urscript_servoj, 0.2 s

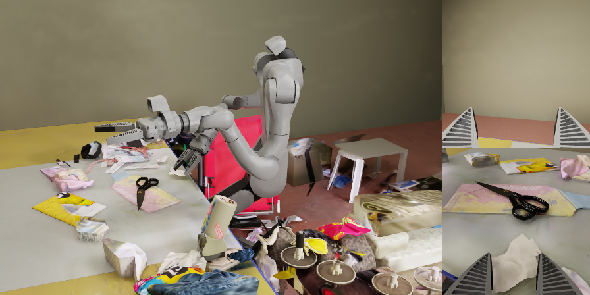R joints -121 -50 -1 -150 42 -48 -7, 126 -84 38, 61 46 -64, 61 -79 0, 68. L joints 82 0 -21 -147 2 59 3, 341 483 398, 90 43 0, 43 -90 0, 119. Base. Camera 90 1746 810, -7 -94 -34, -100 8 0
servoj([-2.1055, -0.8707, -0.0148, -2.6102, 0.7343, -0.8379, -0.1204]) # right
rq_move(110) # right
servoj([1.4363, -0.0042, -0.3673, -2.5705, 0.0365, 1.0281, 0.0438]) # left
rq_move(3) # left
set_base([0.000, 0.000, 0.0000])

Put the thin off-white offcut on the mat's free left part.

servoj([-2.0835, -0.8515, 0.0144, -2.6599, 0.7883, -0.9148, -0.1461]) # right
rq_move(119) # right
set_base([0.000, 0.000, -0.0002])
